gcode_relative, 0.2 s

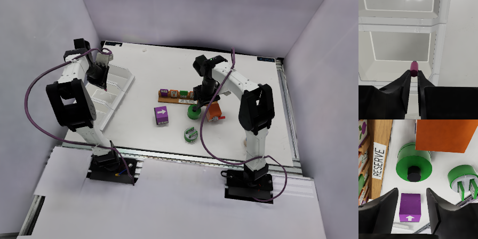R 323 -51 101, 0 -3 -100, -92 -38 1, 42. L 346 417 129, 38 -8 -92, -21 -98 0, 12. Camera -198 5 891, 47 3 -88, 11 -99 2

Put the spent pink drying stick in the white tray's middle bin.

T1 G91 G1 X0.0 Y0.0 Z0.0 A0.0 B0.0 C0.0 S42.1
T2 G91 G1 X1.1 Y-0.3 Z0.2 A0.1 B0.0 C-0.1 S0.0
